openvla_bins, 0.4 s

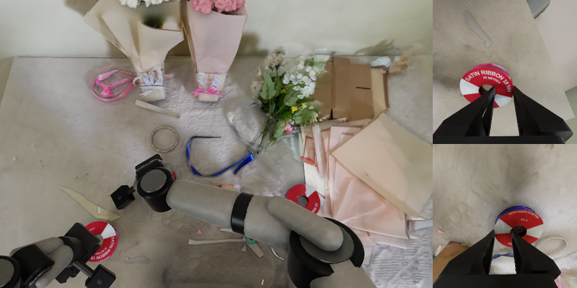R -141 111 735, 0 36 93, -54 -78 30, 32. L -302 252 647, -4 36 93, -59 74 -31, 33. Camera 764, 3 -36 -93

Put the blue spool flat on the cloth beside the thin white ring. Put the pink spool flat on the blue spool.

128 127 127 128 129 128 157 128 128 128 128 128 128 46
